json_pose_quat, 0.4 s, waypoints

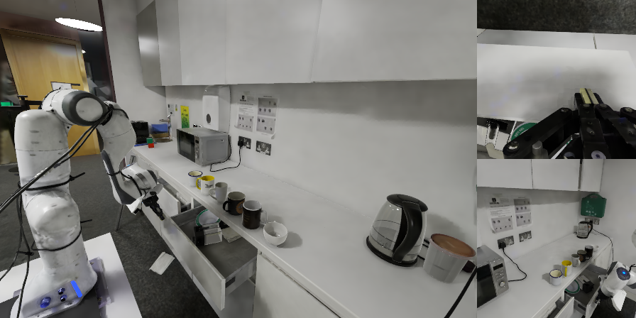R 387 149 -80, 33 -12 -94, 0 99 -12, 1. Camera 74 -788 571, 64 70 -31, 74 -67 4
{"arm": {"position": [0.387, 0.149, -0.080], "rotation": [0.167, -0.008, 0.984, -0.062], "gripper": 0.001}}

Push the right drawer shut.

{"arm": {"position": [0.482, 0.147, -0.092], "rotation": [0.206, 0.002, 0.979, -0.001], "gripper": 0.002}}
